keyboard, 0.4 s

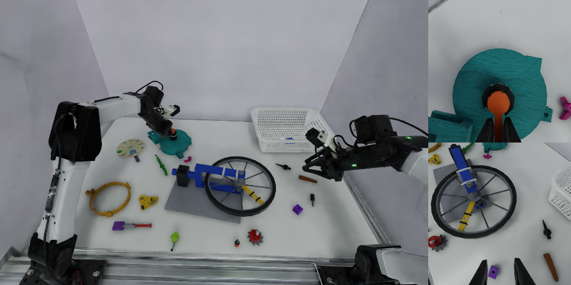R 299 458 424, -60 67 42, 57 0 82, 28. L -189 571 710, 28 87 40, 79 3 -61, 6. Camera 666, 2 66 75, 100 -2 0

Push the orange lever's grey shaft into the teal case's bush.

L> r7 w3 i1 l1 z15
